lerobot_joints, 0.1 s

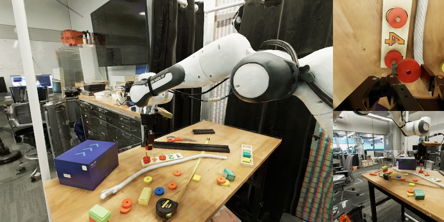R joints 7 37 -7 -76 7 112 -66, 726 37 103, -1 4 -100, -90 43 3, 35. Camera 125 469 470, 71 -66 -25, -68 -73 -3
{"j1.pos": 7.1, "j2.pos": 37.1, "j3.pos": -6.9, "j4.pos": -76.1, "j5.pos": 7.4, "j6.pos": 112.1, "j7.pos": -65.9, "grip.pos": 43}

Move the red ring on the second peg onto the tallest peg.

{"j1.pos": 8.1, "j2.pos": 39.5, "j3.pos": -7.6, "j4.pos": -73.3, "j5.pos": 5.9, "j6.pos": 112.4, "j7.pos": -64.1, "grip.pos": 26}
